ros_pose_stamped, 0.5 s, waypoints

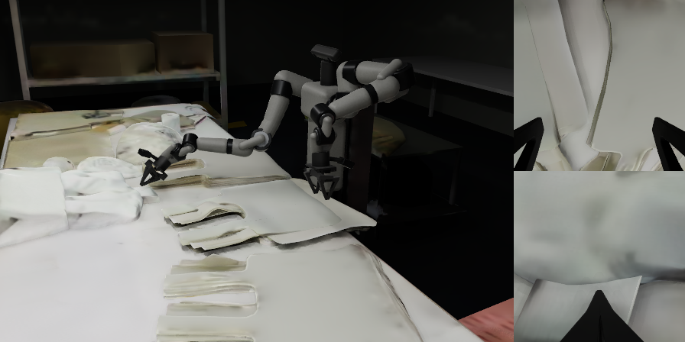R 679 -222 60, 77 15 -61, 20 -98 0, 0. L 203 392 186, 2 17 -99, 7 98 17, 89. Camera 937 1751 820, -33 -88 -34, -94 35 0
right_pose: {position: {x: 0.6788, y: -0.2222, z: 0.0596}, orientation: {x: -0.893, y: -0.091, z: -0.438, w: 0.042}}
right_gripper: {position: 0.0000}
left_pose: {position: {x: 0.2034, y: 0.3924, z: 0.1859}, orientation: {x: 0.036, y: 0.996, z: 0.085, w: 0.006}}
left_gripper: {position: 0.0891}

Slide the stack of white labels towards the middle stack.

right_pose: {position: {x: 0.6770, y: -0.2148, z: 0.0584}, orientation: {x: -0.895, y: -0.081, z: -0.437, w: 0.036}}
left_pose: {position: {x: 0.2035, y: 0.3922, z: 0.1859}, orientation: {x: 0.035, y: 0.996, z: 0.084, w: 0.006}}
left_gripper: {position: 0.0900}
